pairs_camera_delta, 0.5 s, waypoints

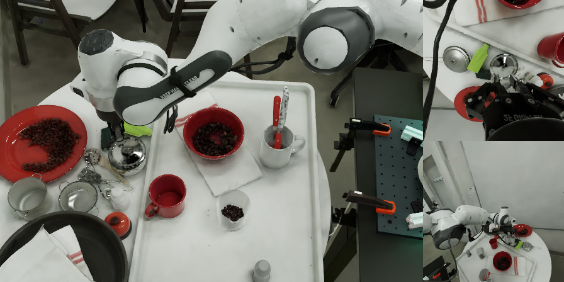R -236 -9 1223, -3 55 84, 29 81 -52, 31. Camera 1132, 0 -54 -84

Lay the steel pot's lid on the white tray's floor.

position x=+2 y=+1 z=+1 rotation rx=+0.1 ry=+3.2 rz=+4.2 grip=-1
